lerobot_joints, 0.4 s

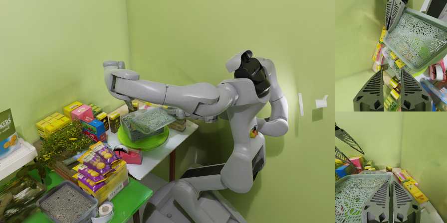R joints -109 -3 -35 -145 -2 -35 -43, 438 -119 225, 91 -18 -38, -21 -98 -5, 12. L joints -41 42 122 -89 -13 -23 -44, 588 22 296, 19 -47 -86, -41 76 -50, 63. Camera -368 1018 1163, 48 -67 -56, -81 -58 0
{"right_j1.pos": -108.7, "right_j2.pos": -2.6, "right_j3.pos": -34.9, "right_j4.pos": -145.0, "right_j5.pos": -2.3, "right_j6.pos": -35.5, "right_j7.pos": -42.6, "right_grip.pos": 10, "left_j1.pos": -41.0, "left_j2.pos": 42.1, "left_j3.pos": 121.6, "left_j4.pos": -88.6, "left_j5.pos": -12.8, "left_j6.pos": -22.8, "left_j7.pos": -43.8, "left_grip.pos": 53}

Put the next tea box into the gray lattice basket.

{"right_j1.pos": -108.8, "right_j2.pos": -1.3, "right_j3.pos": -32.9, "right_j4.pos": -142.7, "right_j5.pos": -2.6, "right_j6.pos": -32.1, "right_j7.pos": -42.1, "right_grip.pos": 0, "left_j1.pos": -41.5, "left_j2.pos": 43.7, "left_j3.pos": 122.0, "left_j4.pos": -90.8, "left_j5.pos": -14.4, "left_j6.pos": -19.8, "left_j7.pos": -44.0, "left_grip.pos": 54}
